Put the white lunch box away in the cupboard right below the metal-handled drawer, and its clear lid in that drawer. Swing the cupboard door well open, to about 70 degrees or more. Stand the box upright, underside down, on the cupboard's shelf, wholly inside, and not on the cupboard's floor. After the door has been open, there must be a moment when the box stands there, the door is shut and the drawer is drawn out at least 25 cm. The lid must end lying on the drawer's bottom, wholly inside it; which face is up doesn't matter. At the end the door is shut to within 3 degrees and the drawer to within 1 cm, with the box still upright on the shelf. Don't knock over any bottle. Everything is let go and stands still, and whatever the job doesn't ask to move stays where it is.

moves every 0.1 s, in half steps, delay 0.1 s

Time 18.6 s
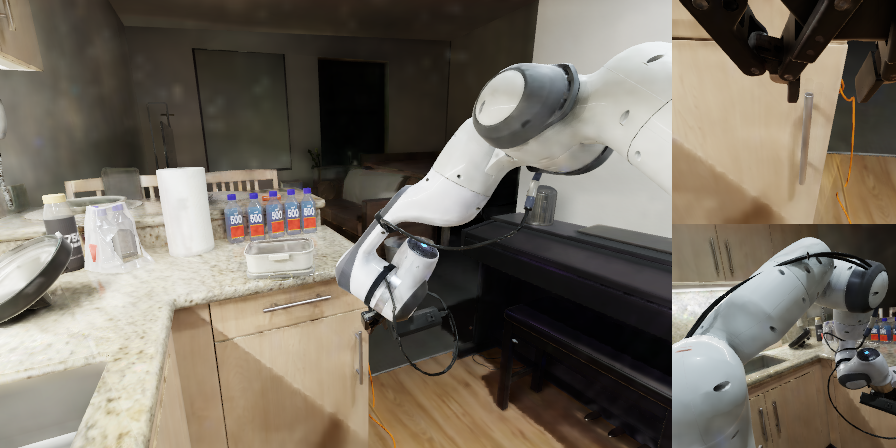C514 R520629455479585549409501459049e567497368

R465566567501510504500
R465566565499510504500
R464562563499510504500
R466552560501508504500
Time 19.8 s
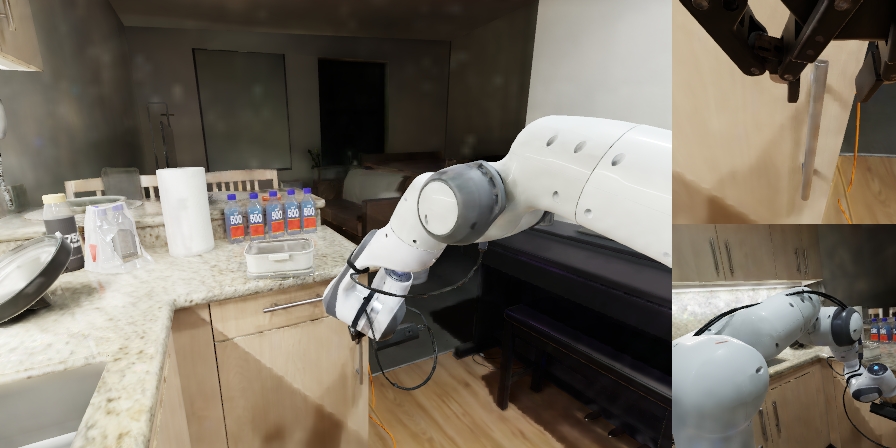C514 R512647472481584550408502461049e548521365

R485512520497506505500
R487510520497506505500
R489506515497506505500
R490502511497504505500
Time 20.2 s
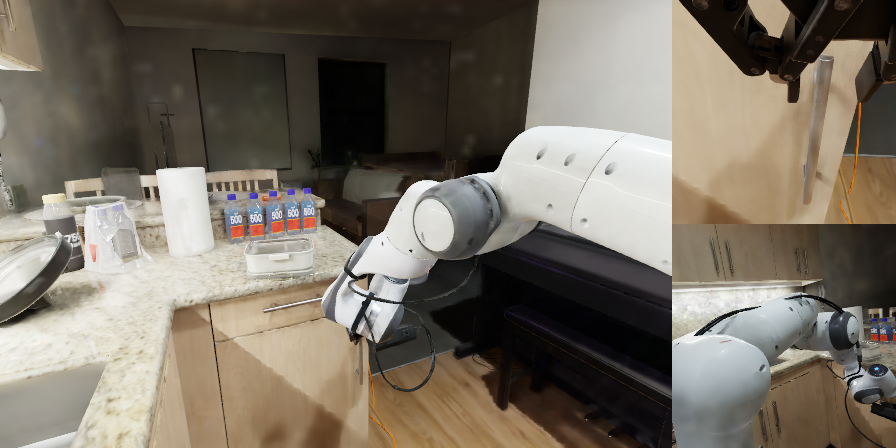C514 R511649474481584551408502462049e547525364

R492500508497504505500
R494498508497504505500
R493498506497504505500
R495498505497504505500
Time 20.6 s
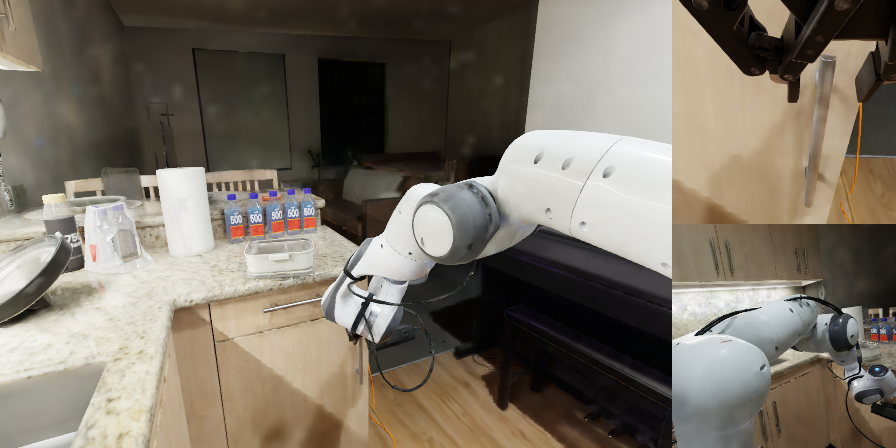C514 R511649474481584551407502462049e546526364

R496500501
hold
hold
R500502500500500500460
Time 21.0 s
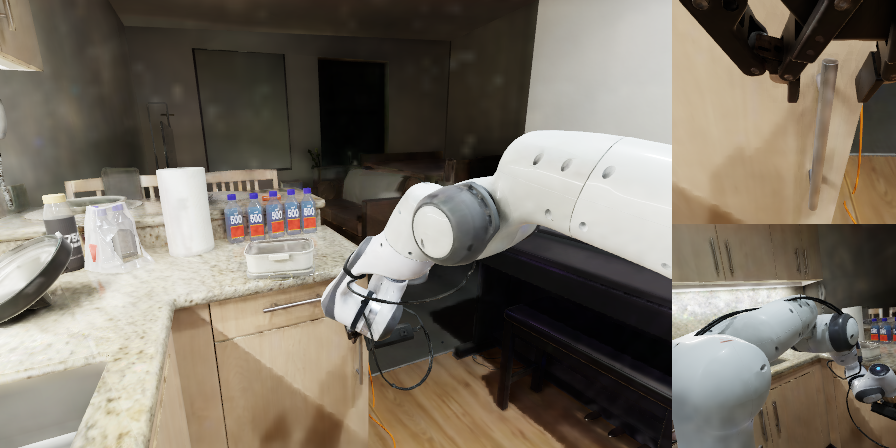C514 R510649475480584550407500463049e546526364

R502500500500500498460
R502500500500500498460
R500498500500500500464
R500500500500500500474
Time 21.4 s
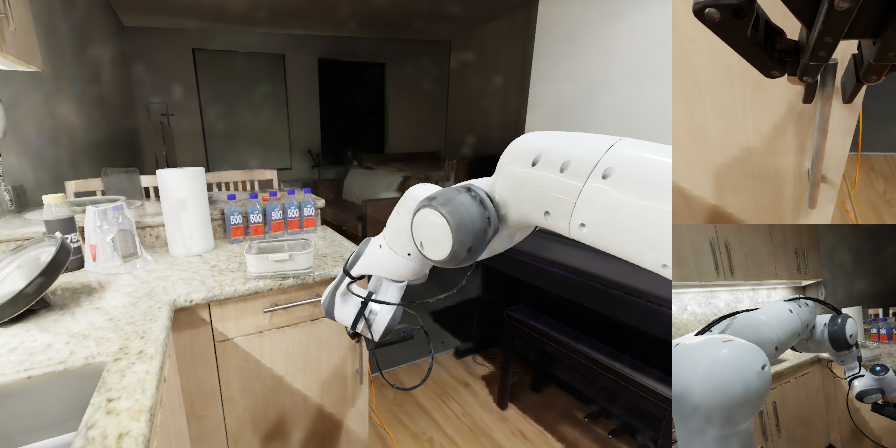C514 R510649475480584550407500464022e546526364

R502500500500500500483
R500500500500500500488
R500500500500500500488
R500500500500500500488
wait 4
R507500478498506499490
R513500453496512499490
R520500425493520498490
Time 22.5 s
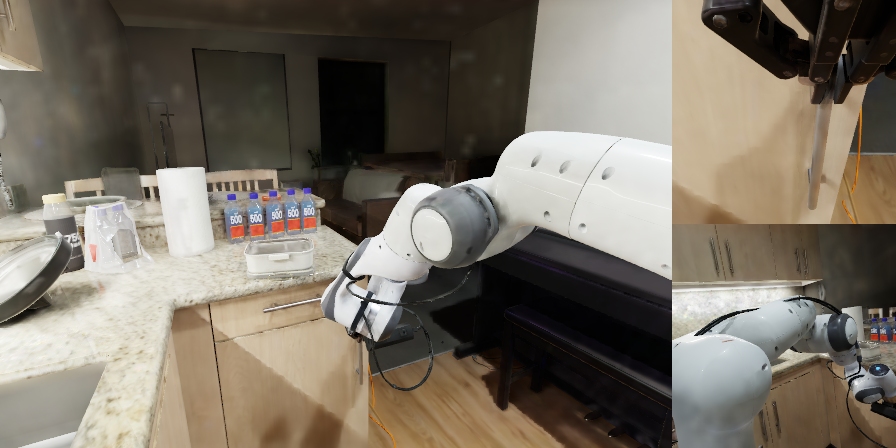C514 R510649475481584550407500464013e545526363

R526500398489526497490
R524500399489524497490
R523500387484524496490
R521500379483524496490
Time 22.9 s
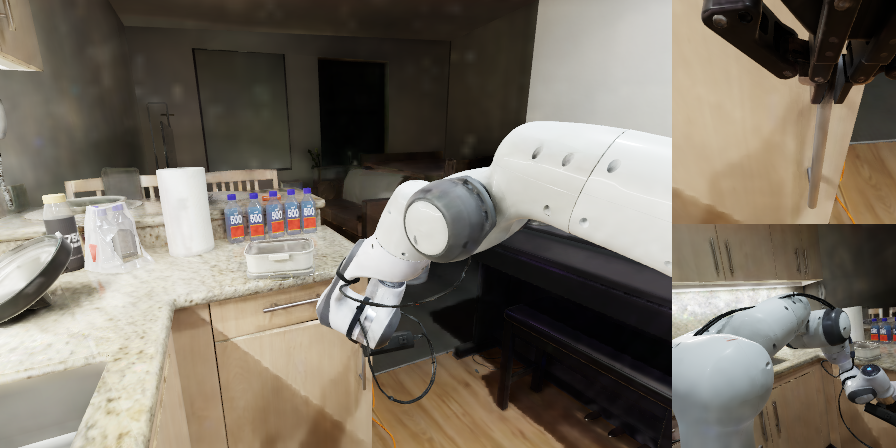C514 R512649467487585551403500475013e541522361

R517500388484520496490
R515500383483522498490
R512500384483520498490
R510500386483520498490
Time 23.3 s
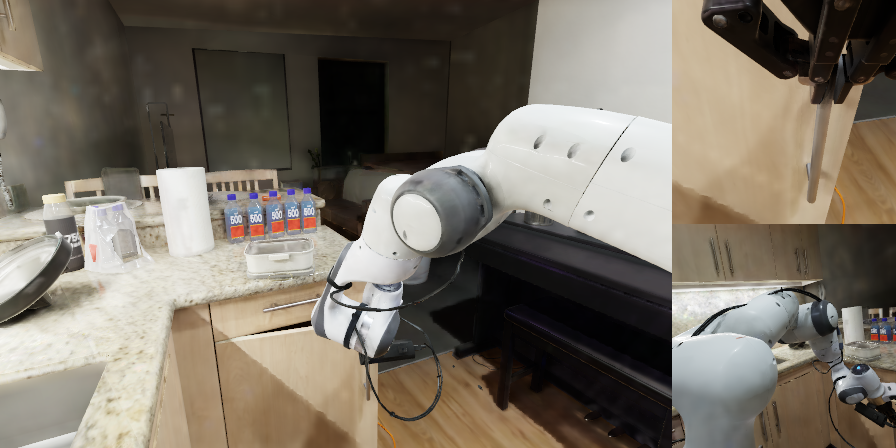C514 R514649457493587549401500486013e535517355

R507500405485514500490
R505500414485512500490
R503500423486508502490
R502500427486508502490
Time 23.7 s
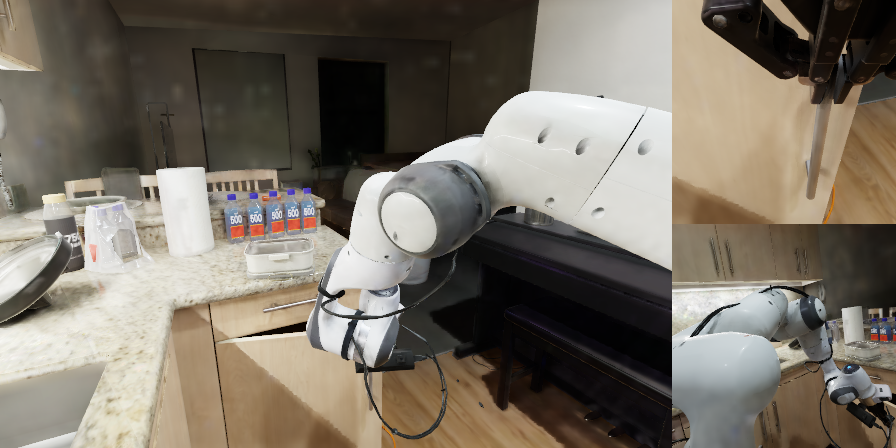C514 R515649448498588547400501494013e530514349

R501500432486506502490
R500500436488506501490
R501500438488506501490
R501500440488504501490
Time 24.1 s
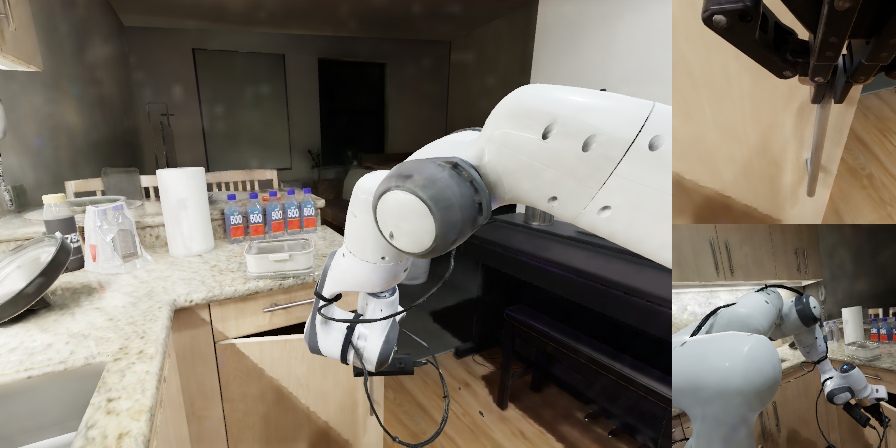C514 R515649443500589546400500498013e528512347

R502500442488504501490
R500500444488504501490
R500500451488502501490
R501500456490500501490
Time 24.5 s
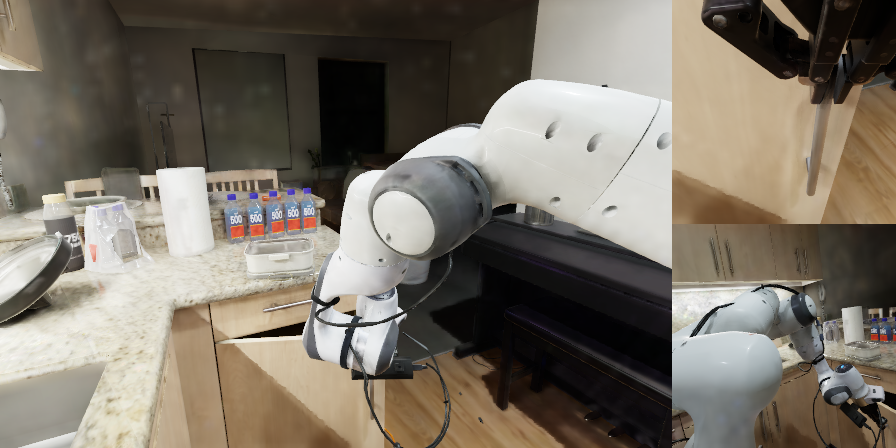C514 R515649440501589545400500501013e526511344

R500500461490500501490
R501500463490500501490
R501500465490498501490
R501500465490498501490
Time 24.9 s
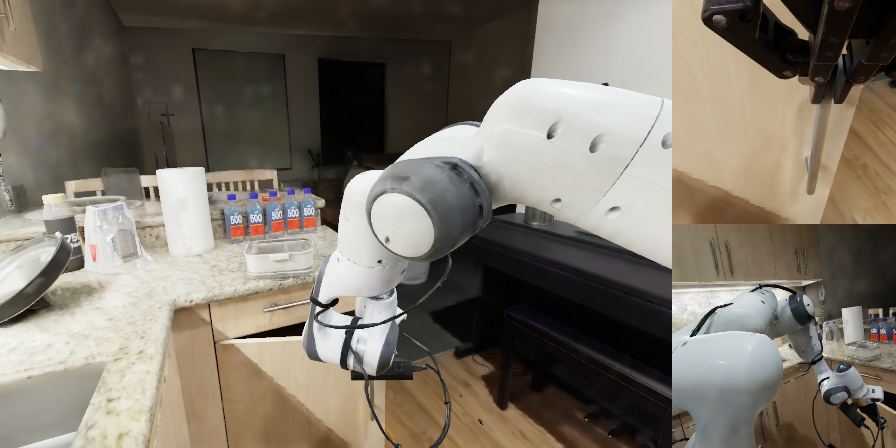C514 R515649439501590544400500502013e525511343

R502500468492498500490
R502500475494498500490
R502500483
R502500493
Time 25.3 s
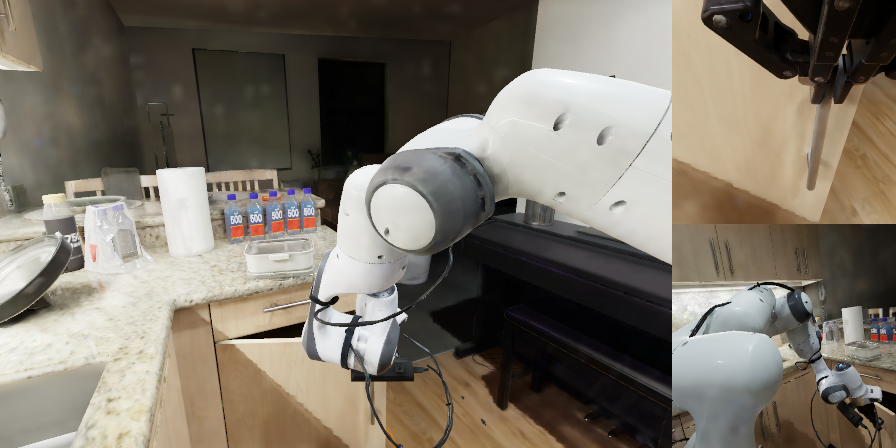C514 R515649435501591541400500502013e525509342

hold
R503500505
R504500507
R504500507
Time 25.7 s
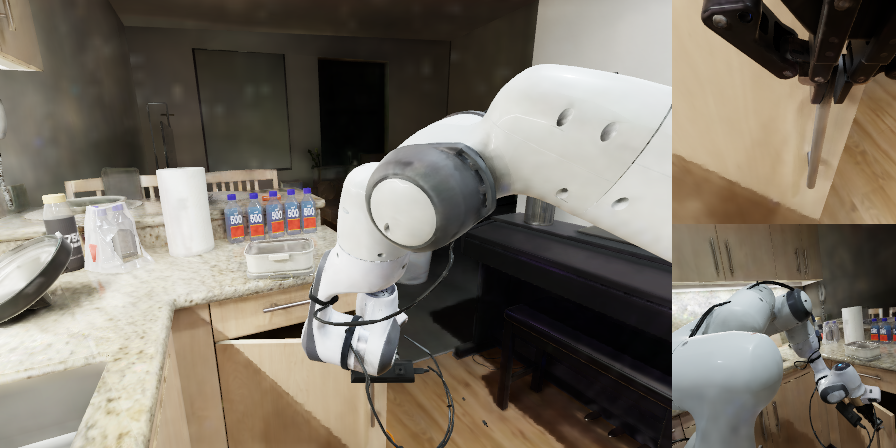C514 R515649434501592540400500501013e525508342

R504500507
R504500507
R504500507
R504500507
R504500507
R504500507
R504500507
R503500505
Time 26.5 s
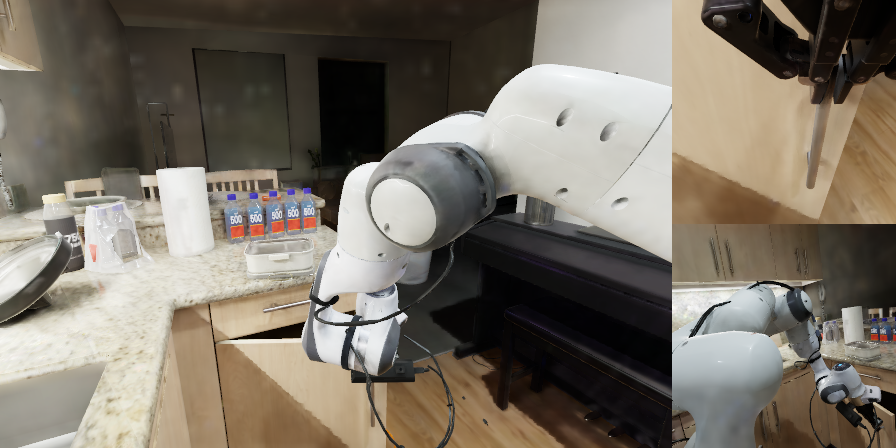C514 R515649434501592540400500501013e525508342

R503500505
R503500505
R503500505
R503500503
R503500503502502500527
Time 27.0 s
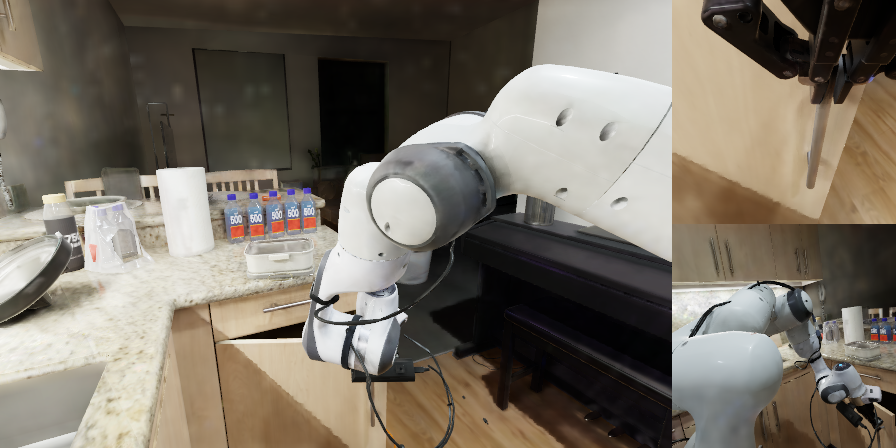C514 R515649434500592540400500500013e525508342

R503500503502502500527
R503500503502502500527
R498500500500500500518
R491500498500500502509
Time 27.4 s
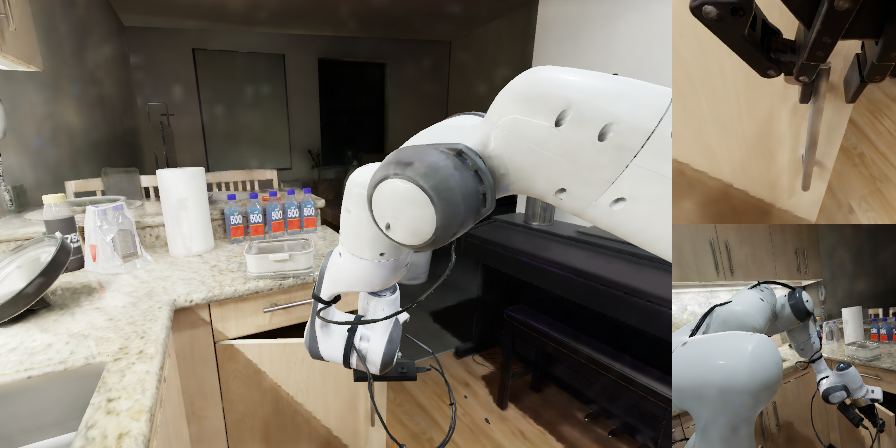C514 R516649435501592540400501501035e525508343

R489498497
R489500497
R489500497
R491498498
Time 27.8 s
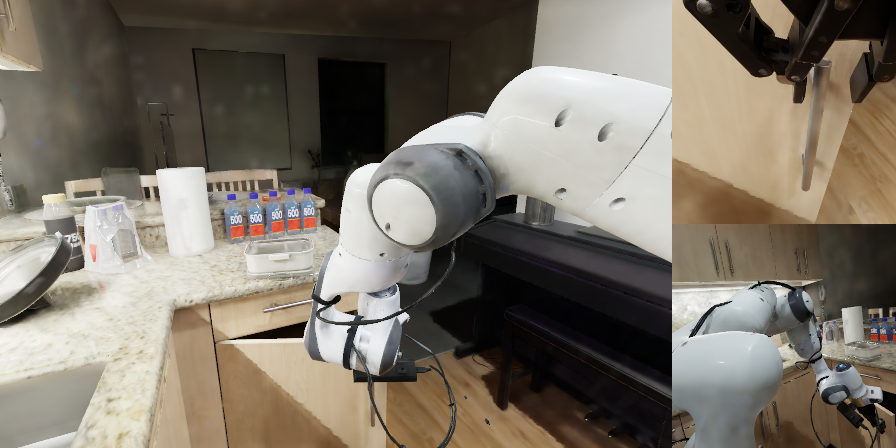C514 R516649435501591540400501501040e525508343

R494498501
R496498501
hold
R500452498496492499500
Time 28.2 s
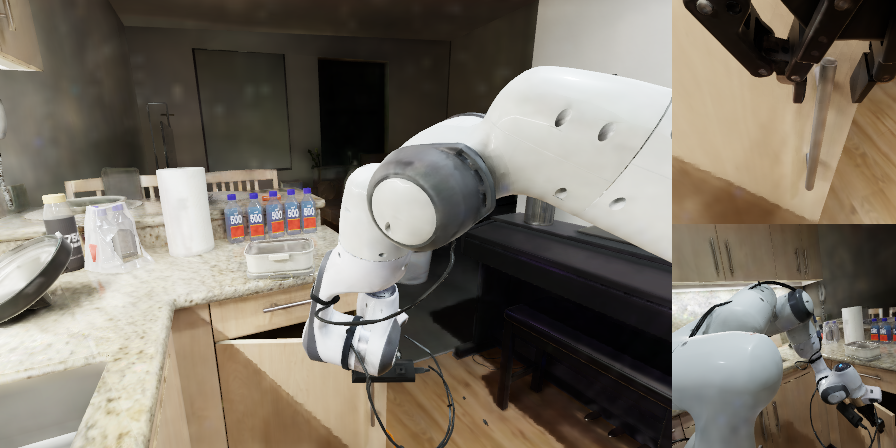C514 R515649435501591541400500501040e525508343

R501406496489486499500
R504362493485480500500
R507334480479476499500
R511342493477472498500
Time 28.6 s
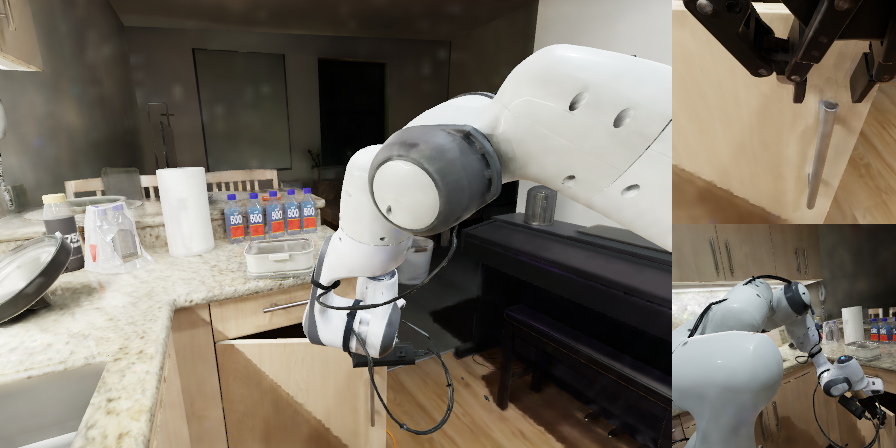C514 R514639438498592540400501494040e526501341

R515360511475468498500
R521412532479470497460
R523458550483474496460
R521492565486478495463
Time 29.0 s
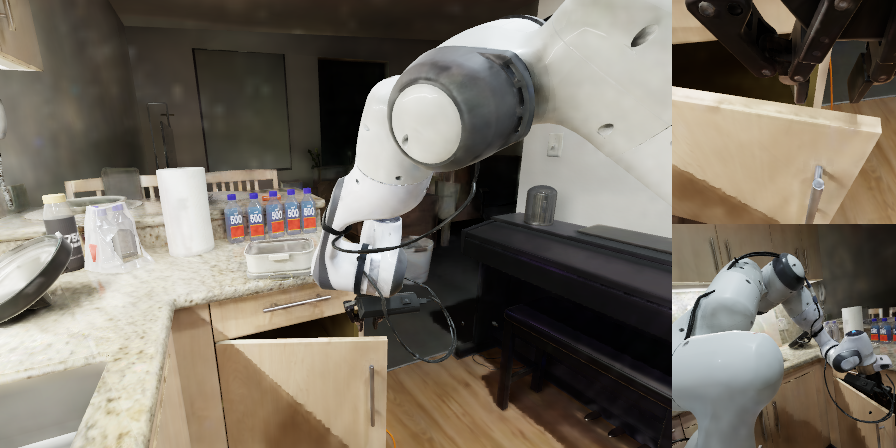C514 R513619444492594533402499479032e532487338

R513510552490484494473
R506526563492484494482
R501542568492482494491
R498550573492482494500
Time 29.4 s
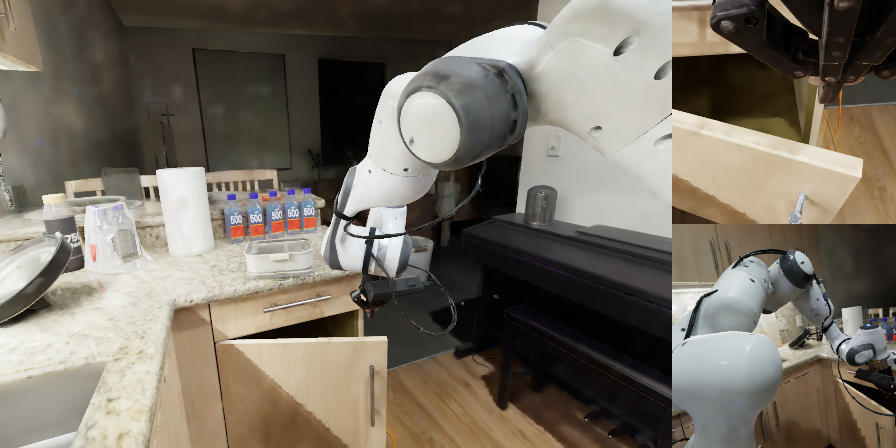C514 R515617453490595529404499470000e535488344

R501574560495486495500
R502594541495492495500
R501596520495494495500
R499594490495496495500
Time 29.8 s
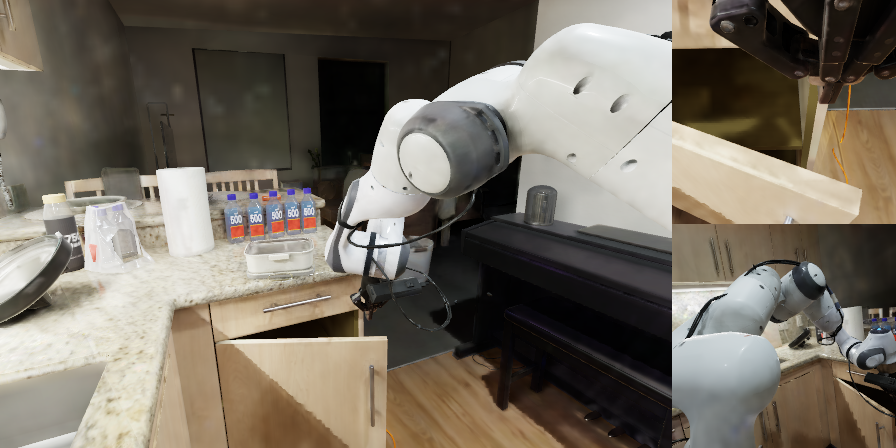C514 R515624461489596527406499465000e537496350

R498584468
R500558444
R505534429
R511514413
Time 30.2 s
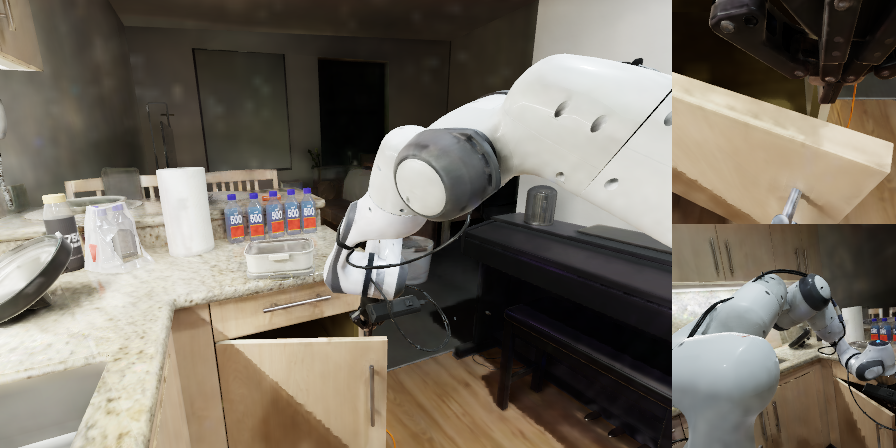C514 R514636457489596526407499463000e536502353

R514502401
R511490388
R509490374
R508490376
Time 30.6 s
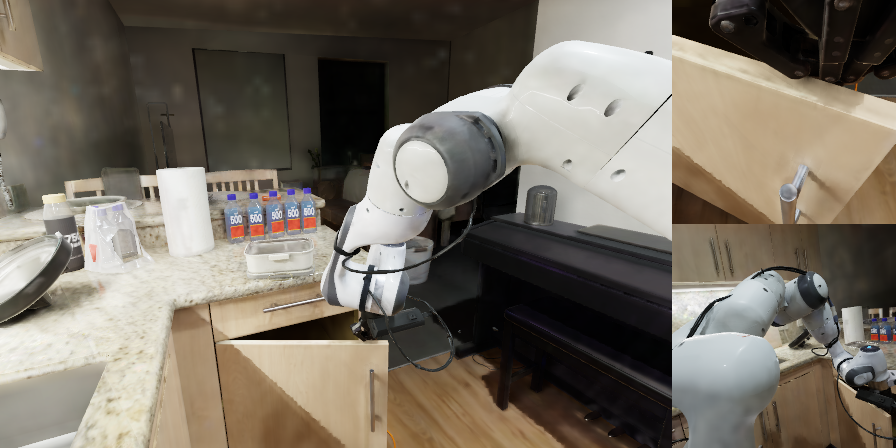C514 R514638448489596527407500463000e536499351

R507490374
R505488375
R506488379
R502488378
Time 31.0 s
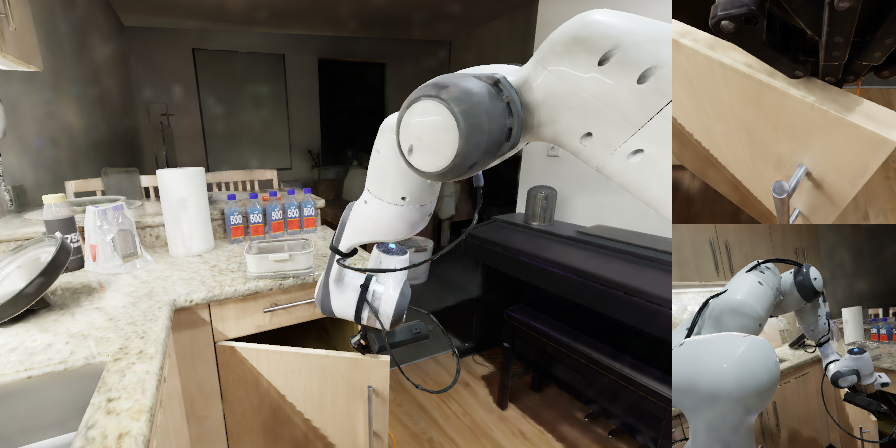C514 R513638434489596527407500463000e536493347

R498490379
R498490385
R494490386
R492490387
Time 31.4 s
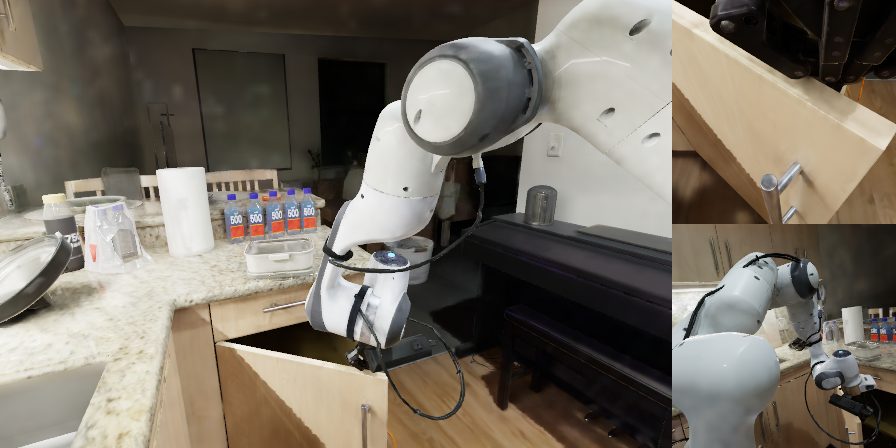C514 R510638419489596527407500463000e536488344

R493490392
R487492394
R486492396
R484492403
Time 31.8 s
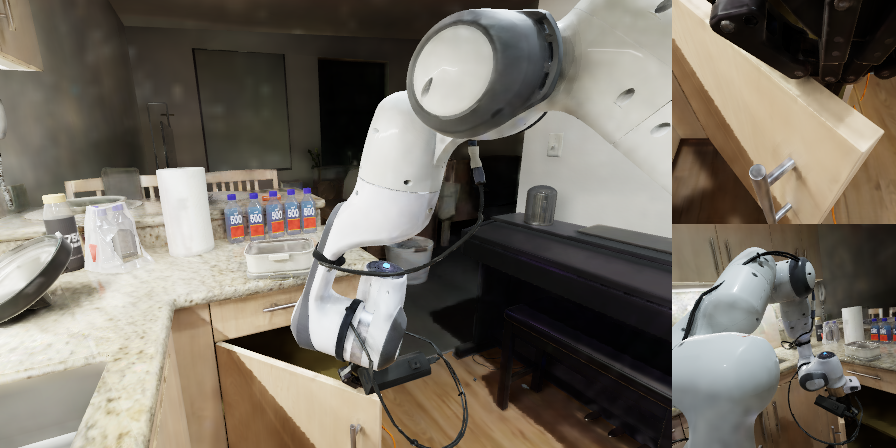C514 R506637405490596527407500463000e535485342

R479492402
R475494403
R474494407
R468494405
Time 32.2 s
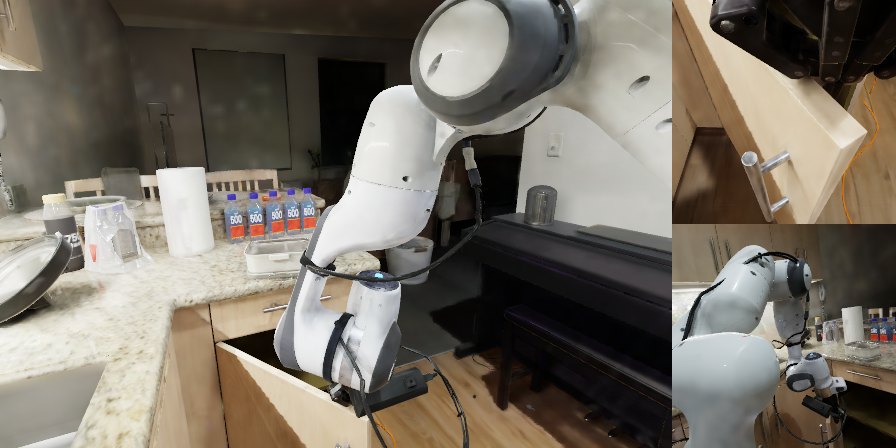C514 R500637393489596526408500462000e534484339

R463494404
R462494408500506498500
R459496411500506498500
R456496418500506498500
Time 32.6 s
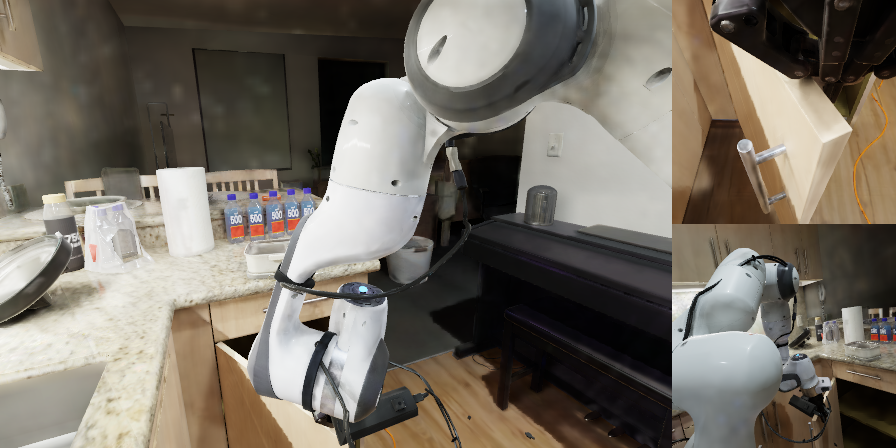C514 R493637380489596526408500461000e528483330

R456496425498506500500
R470496446498506500500
R478498456498506499500e477500411
R487502466496508499500
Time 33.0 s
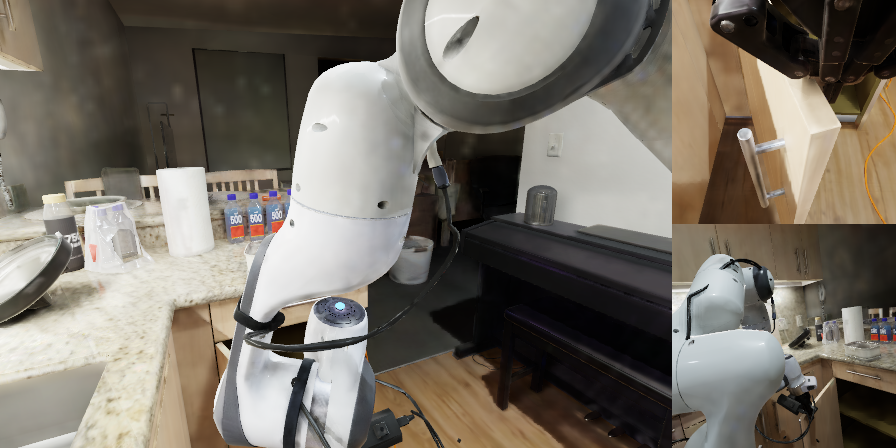C514 R484636370489596527408500461000e521483313

R491504473495506497500
R494506475497506497500
R497506478497506497500
R501508481497506497500
